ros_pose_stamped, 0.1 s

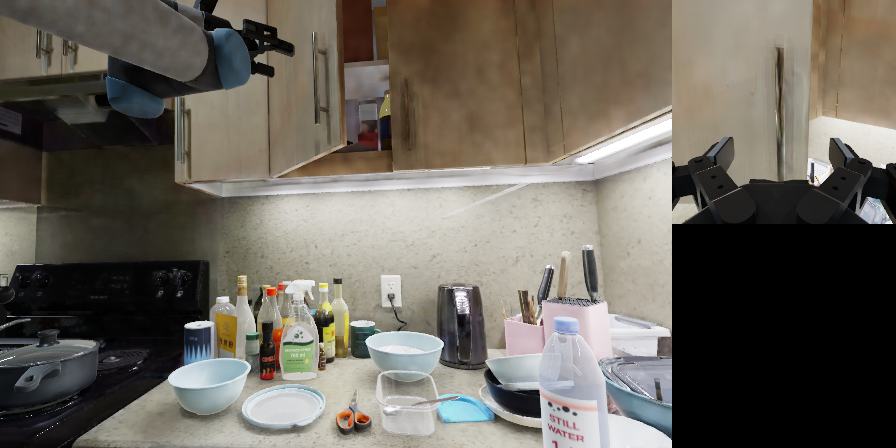R 451 118 747, 92 -38 1, -38 -92 -1, 85. Camera -27 -308 371, 84 53 7, 54 -84 -3
pose: {position: {x: 0.4514, y: 0.1175, z: 0.7468}, orientation: {x: 0.691, y: -0.140, z: 0.696, w: 0.136}}
gripper: {position: 0.0847}

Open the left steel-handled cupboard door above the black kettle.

pose: {position: {x: 0.4489, y: 0.1202, z: 0.7409}, orientation: {x: 0.696, y: -0.139, z: 0.691, w: 0.140}}
gripper: {position: 0.0850}
